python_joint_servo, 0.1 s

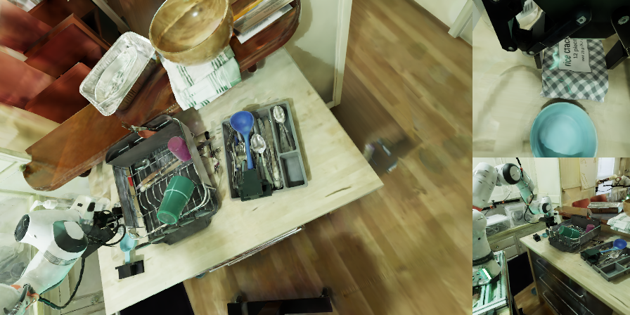R joints 33 42 0 -102 -8 148 16, 573 358 25, 9 -2 -100, 38 -93 5, 85. Camera 432 -375 766, 34 29 -89, -12 -93 -34
arm.servo_j([0.574, 0.726, -0.008, -1.772, -0.133, 2.578, 0.282])
arm.gripper.move(0.085)

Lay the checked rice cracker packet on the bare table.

arm.servo_j([0.597, 0.761, -0.027, -1.724, -0.143, 2.566, 0.315])
